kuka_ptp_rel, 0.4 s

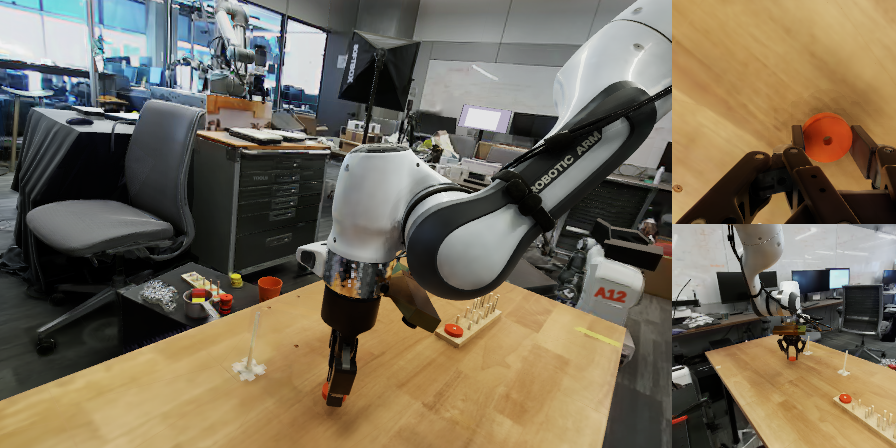R joints 0 50 25 -97 -30 141 -4, 619 255 34, 1 1 -100, -69 72 0, 36. Camera 355 609 419, 62 -72 -31, -72 -68 14

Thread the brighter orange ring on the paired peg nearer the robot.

PTP_REL {A1 -5.70, A2 -3.62, A3 -0.05, A4 -6.20, A5 0.22, A6 2.69, A7 -4.02}
GRIP(0.4)
